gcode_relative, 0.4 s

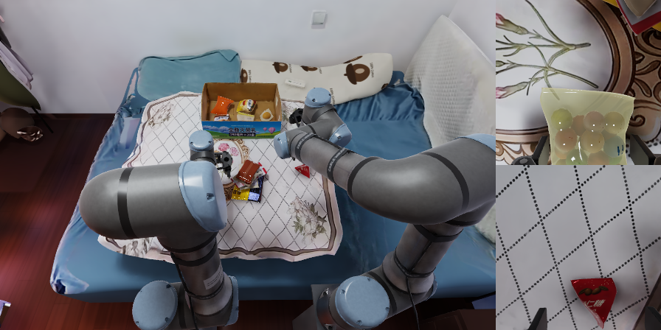R 543 -201 81, 1 -1 -100, 31 -95 1, 88. L 475 186 11, 11 8 -99, -98 -16 -13, 76. Camera -102 20 988, 56 0 -83, -2 -100 -1

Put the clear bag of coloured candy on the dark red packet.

T1 G91 G1 X0.0 Y0.0 Z0.0 A0.0 B0.0 C0.0 S87.5
T2 G91 G1 X0.5 Y0.1 Z0.2 A0.0 B0.0 C0.0 S68.4
